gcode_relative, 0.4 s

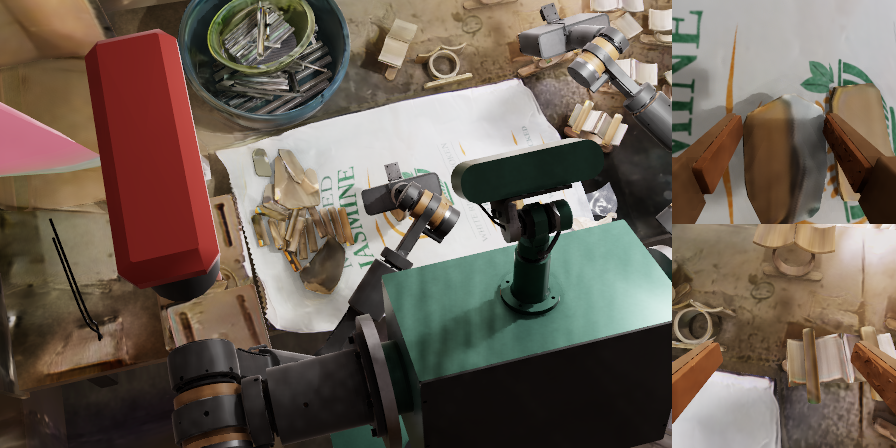R 656 -330 163, 62 8 -78, 12 -99 0, 72. L 428 20 61, 40 -10 -91, 0 -99 11, 46. Camera -146 279 1524, 34 -8 -94, -23 -97 0

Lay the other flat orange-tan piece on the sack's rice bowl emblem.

T1 G91 G1 X0.0 Y0.0 Z0.0 A0.0 B0.0 C0.0 S71.6
T2 G91 G1 X-0.9 Y-0.5 Z-11.7 A0.0 B-0.1 C0.1 S41.1
